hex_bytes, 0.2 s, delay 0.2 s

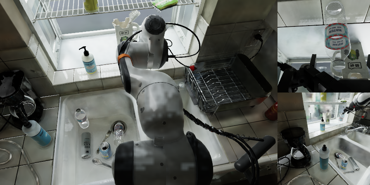R 33 593 736, -6 77 63, -100 0 -10, 87. Camera 885, 0 80 60, 100 1 0

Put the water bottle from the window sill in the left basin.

80280295B81B81C81300B
